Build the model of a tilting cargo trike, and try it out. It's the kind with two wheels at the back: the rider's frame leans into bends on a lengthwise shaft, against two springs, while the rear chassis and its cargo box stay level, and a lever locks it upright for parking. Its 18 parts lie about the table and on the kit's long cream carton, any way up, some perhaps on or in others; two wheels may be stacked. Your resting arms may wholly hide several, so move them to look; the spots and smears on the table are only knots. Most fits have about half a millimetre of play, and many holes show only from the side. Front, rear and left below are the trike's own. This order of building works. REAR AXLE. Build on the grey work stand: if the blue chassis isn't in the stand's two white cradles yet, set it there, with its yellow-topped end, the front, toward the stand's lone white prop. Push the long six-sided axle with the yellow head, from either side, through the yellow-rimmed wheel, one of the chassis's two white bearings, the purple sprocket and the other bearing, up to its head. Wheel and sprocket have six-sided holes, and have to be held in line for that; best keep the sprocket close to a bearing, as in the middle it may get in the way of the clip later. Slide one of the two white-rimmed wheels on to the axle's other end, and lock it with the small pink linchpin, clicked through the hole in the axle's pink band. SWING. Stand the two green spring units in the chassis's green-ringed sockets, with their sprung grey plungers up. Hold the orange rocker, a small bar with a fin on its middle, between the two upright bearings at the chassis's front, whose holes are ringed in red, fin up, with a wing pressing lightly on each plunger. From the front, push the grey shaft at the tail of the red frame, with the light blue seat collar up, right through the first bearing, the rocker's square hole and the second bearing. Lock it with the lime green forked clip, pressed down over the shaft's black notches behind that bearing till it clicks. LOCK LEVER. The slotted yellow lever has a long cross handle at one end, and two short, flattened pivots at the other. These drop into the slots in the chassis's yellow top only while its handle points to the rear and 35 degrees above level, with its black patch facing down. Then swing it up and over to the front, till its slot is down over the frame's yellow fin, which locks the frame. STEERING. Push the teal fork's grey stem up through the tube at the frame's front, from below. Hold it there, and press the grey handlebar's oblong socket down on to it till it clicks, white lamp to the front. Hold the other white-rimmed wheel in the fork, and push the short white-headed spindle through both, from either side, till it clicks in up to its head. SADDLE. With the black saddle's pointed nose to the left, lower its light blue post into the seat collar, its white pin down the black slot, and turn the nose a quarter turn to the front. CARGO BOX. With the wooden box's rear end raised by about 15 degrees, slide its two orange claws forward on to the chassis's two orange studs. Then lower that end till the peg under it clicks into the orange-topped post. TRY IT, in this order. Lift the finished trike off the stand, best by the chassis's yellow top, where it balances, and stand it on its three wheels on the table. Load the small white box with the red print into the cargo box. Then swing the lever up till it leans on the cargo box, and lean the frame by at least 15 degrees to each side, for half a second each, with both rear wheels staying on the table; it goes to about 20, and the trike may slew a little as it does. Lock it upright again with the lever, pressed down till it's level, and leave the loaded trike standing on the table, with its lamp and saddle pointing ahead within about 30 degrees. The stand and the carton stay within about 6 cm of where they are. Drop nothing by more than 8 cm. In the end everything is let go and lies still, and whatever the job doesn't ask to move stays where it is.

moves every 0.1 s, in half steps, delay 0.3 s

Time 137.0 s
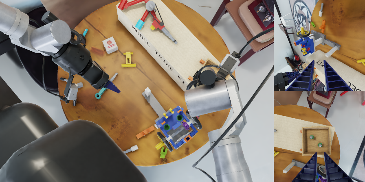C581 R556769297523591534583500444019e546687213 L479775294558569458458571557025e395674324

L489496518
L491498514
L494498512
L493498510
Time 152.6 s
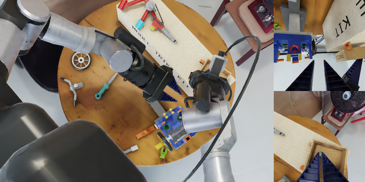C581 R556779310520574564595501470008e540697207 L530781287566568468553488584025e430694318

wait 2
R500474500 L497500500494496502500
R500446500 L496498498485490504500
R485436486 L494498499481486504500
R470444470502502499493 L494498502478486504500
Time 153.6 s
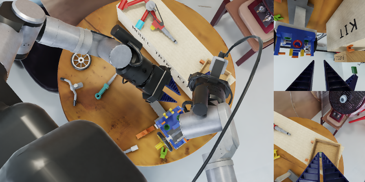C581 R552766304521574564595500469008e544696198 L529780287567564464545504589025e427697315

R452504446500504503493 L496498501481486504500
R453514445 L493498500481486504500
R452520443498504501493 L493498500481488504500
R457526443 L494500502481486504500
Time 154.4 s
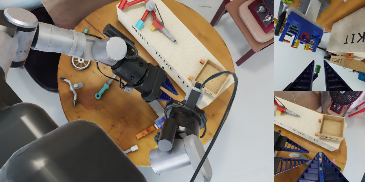C581 R536770282524575561593500464008e537703179 L527779286571557459527532591025e423700312

R463540455 L493500500481488504500
R476526471498502501493 L494502502488492504500
R483526478 L498500504491492502500
R486526481 L497500502490492503500
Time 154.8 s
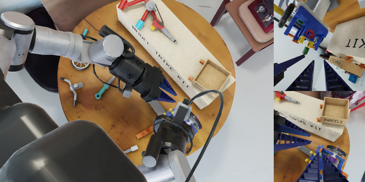C581 R529777274524575561593501462008e531706173 L527778286573554457519544588025e421702310

R484528479 L496500501491494502500
R488522484498502501493 L497500502493496500500
R490516487 L496502501494496502500
R493514490 L498500501494496502500
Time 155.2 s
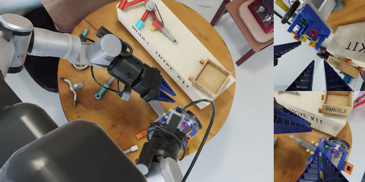C581 R525782269524576561592501462008e527707169 L526777286574551457514551585025e420702309

R494512492
R495510494 L497502502497498502500
R494510495 L497502502
R494510495500502500493e484506495 L497502502497498500500
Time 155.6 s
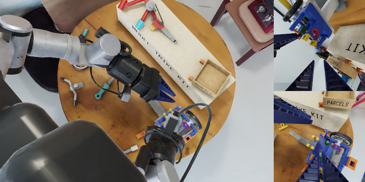C581 R524785267525576560592501461008e525708168 L526777285575550457512554583025e420703309

R494510492 L498500504497496500500
R498506494 L497502502
hold
hold
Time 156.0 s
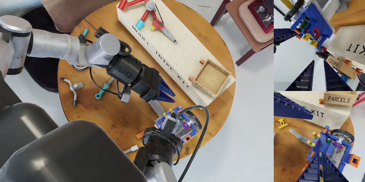C581 R522787265525576560592501461008e523709167 L526777286575550457510556582025e419703308

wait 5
R498500501503488500493
R498500501503474500493
R502500499503468500493
R501498502504468499493
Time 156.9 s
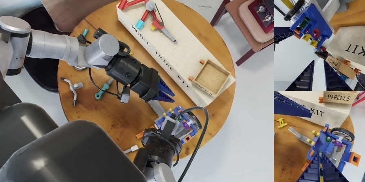C581 R522787265524576561592501462008e524708166 L526777286575550457510556582025e419703308

R502500499503468498493
R500500497503468498493
R502500499504470499493
R502502499503470500493
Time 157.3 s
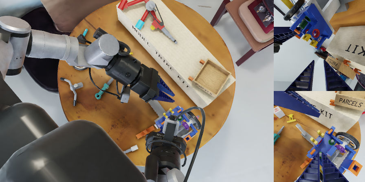C581 R521787266508574567599502486008e534702165 L526777286575550457510556582025e419703308

R503502498502482499493
R504502499500494497493
hold
hold
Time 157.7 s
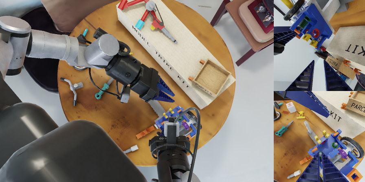C581 R521787266496572569600503504008e541697167 L526777286575550457510556582025e419703308

hold
hold
hold
hold
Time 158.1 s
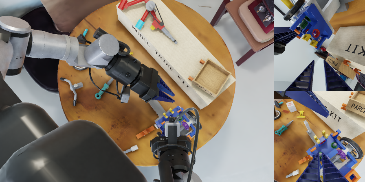C581 R521787266495572569600502505008e542696167 L526777286575550457510556582025e419703308

hold
R500506500
R499510498500496500493
R500508497
R503508498
R502510499
R499510498
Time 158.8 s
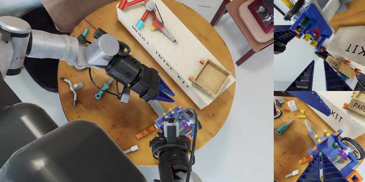C581 R521788266494572569600502507008e542697167 L526777286575550457510556582025e419703308

R499510498
R500512497
R500510497
R500506497
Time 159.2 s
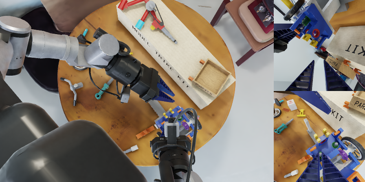C581 R521790266494572569600502507008e542697168 L526777286575550457510556582025e419703308

R500504497
R500504497
R500504497
R500504497
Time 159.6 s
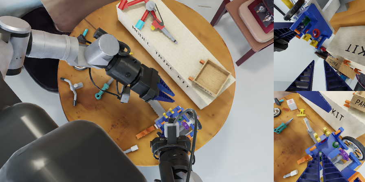C581 R521791266494572570600502507008e541698168 L526777286575550457510556582025e419703308

R500504497
R500504497
R500504497
R500504497
R500504497
R500504497
R500504497
R500504497
R500504497
R500504497
R500504497500502500514
R500504497500502500506
R500504497
R504500499
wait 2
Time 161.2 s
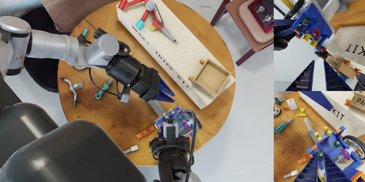C581 R521791265494572569600502507015e541698168 L526777286575550457510556582025e419703308

hold
R501490492
R503478480
R500462467
R497450457
R497466472
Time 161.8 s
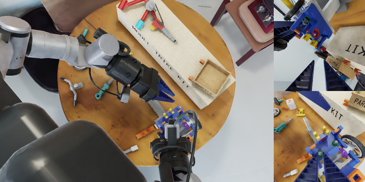C581 R522789263495572569600501506013e542696165 L526777286575550457510556582025e419703308

R492488493
R493498500
R496500498
R496500501
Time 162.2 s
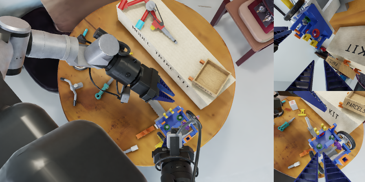C581 R522783258494572569600501506013e544691159 L526777286575550457510556582025e419703308

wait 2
R512488479 L494508495506508501500
R526478455 L487518490510516500500
R538476441 L482522489514520499500
R535474444 L482524486514520499500
R537474442 L484522485513520498500
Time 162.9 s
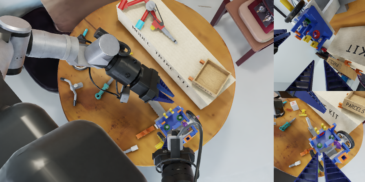C581 R525781254494572570600502507013e545688156 L524779285573551455514553584025e420703308

R524484462 L490516490509514498500
R524484462 L490516490508514501500
R529476453 L485520486512518499500
R539476443 L484522485513520498500
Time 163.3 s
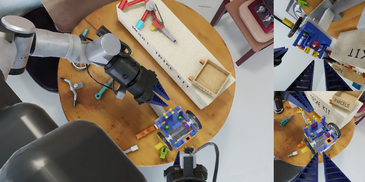C581 R532777243494572569600502506013e547677148 L521783282568554451526545585025e422703308

R524482465 L487516490508512501500
R509494486 L485520486513518500500
L476530481520528497500
L474536479522532499500
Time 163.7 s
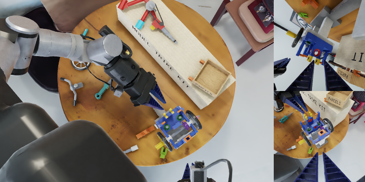C581 R538772234494572569600502506013e547670143 L518786280562558447536539585025e424703308

L473536478522532499500
L474534479523532498500
L470534477522532499500
L473534478520532497500
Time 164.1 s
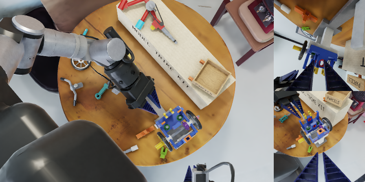C581 R538772234494572569600502506013e547669142 L513792277553565445552527581025e427703309

L473534478520532497500
L473534478522530499500
L478530481519526498500
L487520482512520499500
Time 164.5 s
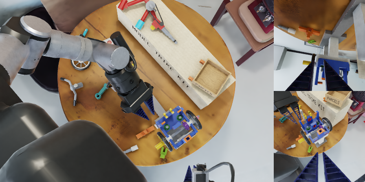C581 R538772234494572570600502507013e547669142 L506800272539574445573512568025e431703308

L492518486509514498500
L494518489509510498500
L494516489507510500500
L498512491504508499500
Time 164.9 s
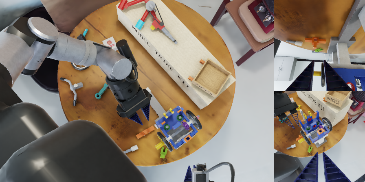C581 R538772234494572570600502507013e547669142 L503805269533578447581505558025e433703308

L500510493504506499500e503508488
L497510492503506500500
L498508491503504500500
L498510494503504500500
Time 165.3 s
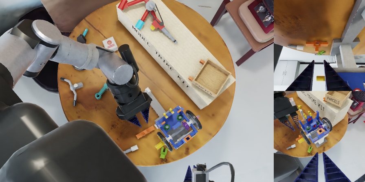C581 R538772234494572570600502507013e547669142 L502808267530581449585502553025e435703306

L498508494503504500500
L500504497
hold
hold
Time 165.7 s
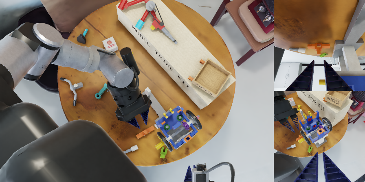C581 R538772234494572570600502507013e547669142 L501810266528582450586501550025e436704305

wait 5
L506514491499502498493
L510526483499502498493
L508526484500498500495
L504522492
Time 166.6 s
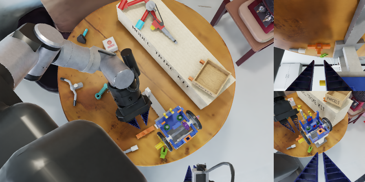C581 R538772234494572570600502507013e547669142 L502811265528582450587500549022e437705303

L502518493
L501512494
L499510496
L502508496
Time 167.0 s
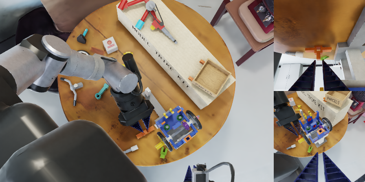C581 R538772234494572570600502507013e547669142 L503815262529582450587499549018e441707297

L501508494
L502510496
L502506496
L500504497
